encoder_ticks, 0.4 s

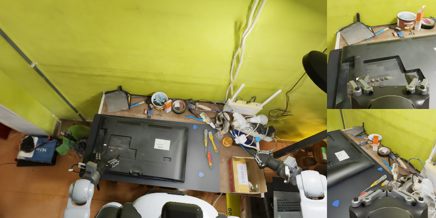R joints -135 28 102 117 49 -21 -57, 354 -348 250, 55 57 -61, 76 -64 9, 0. L joints 119 -64 -69 -136 -33 37 20, 311 336 115, 74 -19 -64, -22 -97 2, 84. Camera 75 47 1252, 42 3 -91, 9 -100 1
516,2365,3203,3384,2601,1815,1397,0,3405,1321,1261,502,1673,2471,2271,84

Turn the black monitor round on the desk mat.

519,2105,3124,3302,2595,1919,1415,0,3375,1410,1282,527,1577,2527,2160,76
